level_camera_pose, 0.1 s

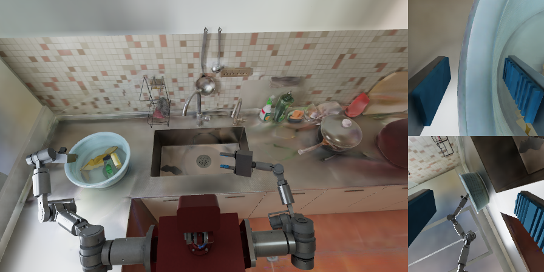R 113 1067 561, -94 21 27, 8 89 -44, 74. L -762 1096 598, -5 85 53, 100 7 -2, 48. Camera 1413, 1 83 56, 100 -1 0
R528767390406521527508589456074 L309774399495585553600507498048

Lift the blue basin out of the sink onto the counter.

L305774399493584554599510497045
